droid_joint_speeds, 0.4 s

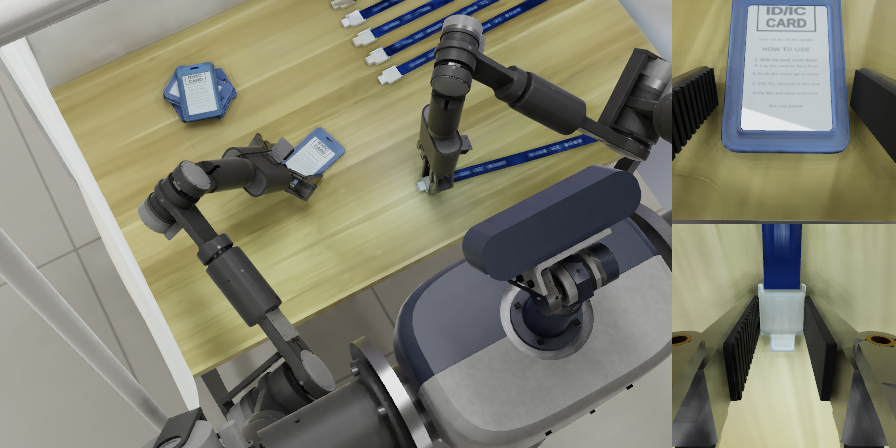R joints -56 83 50 -99 29 120 149, 378 -153 17, 0 -1 -100, -98 19 0, 25. L joints 57 112 71 73 -9 -93 -100, 512 26 10, 18 -59 -79, -96 -29 0, 73. Camera -137 310 1518, 32 -17 -93, -48 -88 0

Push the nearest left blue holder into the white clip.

[0.00, 0.00, 0.00, 0.00, 0.00, 0.00, 0.00, 0.80, 0.00, 0.00, 0.00, -0.01, 0.00, 0.01, 0.01, 0.00]
